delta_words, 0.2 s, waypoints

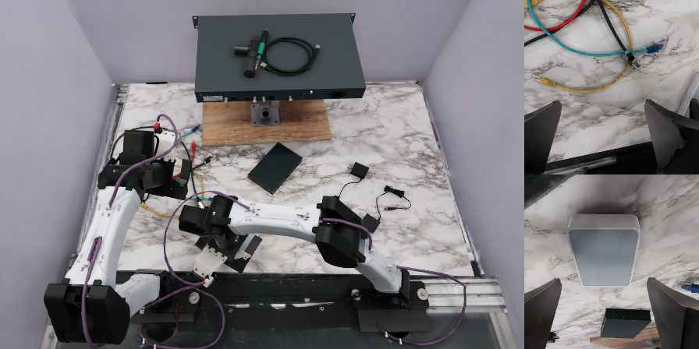R -66 902 301, 1 100 0, -86 0 50, 90. L -246 798 413, 13 83 54, 97 -1 -23, 90. Camera 965, 0 87 49, 100 0 0

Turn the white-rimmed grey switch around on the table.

R left 3 down 25 away 4 tipaway 0 L right 0 tipaway 0
